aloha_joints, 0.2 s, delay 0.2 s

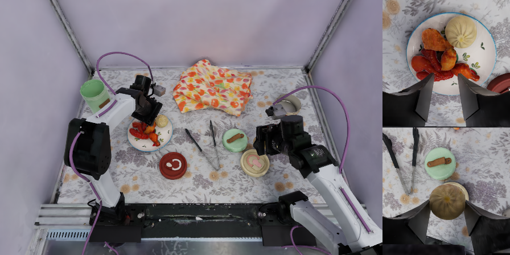R joints 17 44 41 -39 -3 5, 221 -225 174, 69 27 -67, 28 -96 -9, 58. L joints -14 101 73 -39 2 14, 370 218 93, 38 -12 -92, -47 -88 -8, 42. Camera -176 19 937, 52 2 -86, 0 -100 -2
[-0.248, 1.767, 1.283, -0.688, 0.042, 0.244, 0.49, 0.301, 0.776, 0.723, -0.689, -0.051, 0.079, 0.67]

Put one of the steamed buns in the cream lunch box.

[-0.247, 1.752, 1.236, -0.681, 0.041, 0.246, 0.50, -0.105, 0.791, 0.689, -0.818, -0.375, -0.320, 0.65]
